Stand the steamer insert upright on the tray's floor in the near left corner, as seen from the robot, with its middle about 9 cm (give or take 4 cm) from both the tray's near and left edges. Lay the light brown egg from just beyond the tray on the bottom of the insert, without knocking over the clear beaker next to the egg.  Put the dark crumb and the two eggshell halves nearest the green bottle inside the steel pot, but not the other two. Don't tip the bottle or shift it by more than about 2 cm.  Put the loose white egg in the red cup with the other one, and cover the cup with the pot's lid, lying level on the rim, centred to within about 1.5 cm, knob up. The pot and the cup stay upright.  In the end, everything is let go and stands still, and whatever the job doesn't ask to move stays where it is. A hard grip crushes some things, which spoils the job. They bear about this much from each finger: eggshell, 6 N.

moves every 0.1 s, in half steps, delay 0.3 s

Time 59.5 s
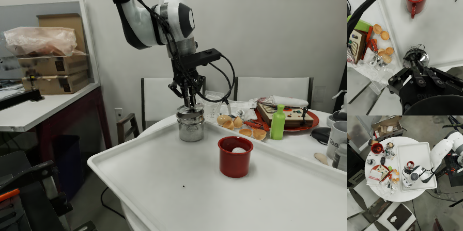C523 R511568433513599502410512459013e465438341

R527482407498494513490
R525486413501494513490
R525486420501494513490
R526488423504492512490
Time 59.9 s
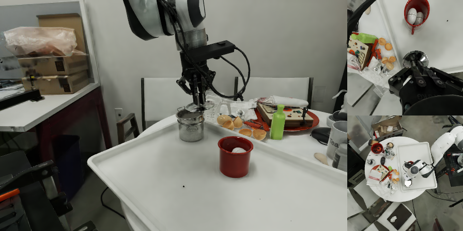C523 R517563422512599500409511459013e467432334

R529490425504492512490
R531494426505492511490
R531496426507494512490
R532500428507494512490
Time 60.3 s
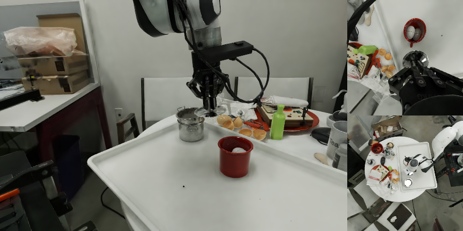C523 R523562408508600498410506458013e469428327

R534502429507494512490
R533510433505494511490
R530514441506494509490
R520512463507494507490
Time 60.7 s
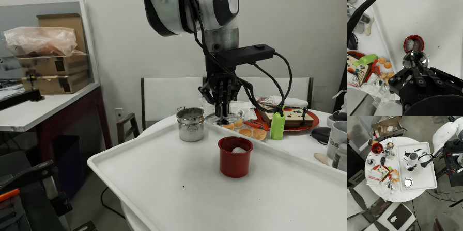C523 R530563393504600497410503456013e472426319

R511526483507494507490
R506536499508496506490
R502540508508496506490
R504544512507496504490
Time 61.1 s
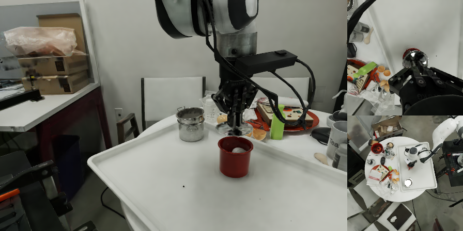C523 R535565382502600496411500455013e474427314

R505542513508496503490
R510536514506496502490
R512532515506496502490
R513528516504496501490
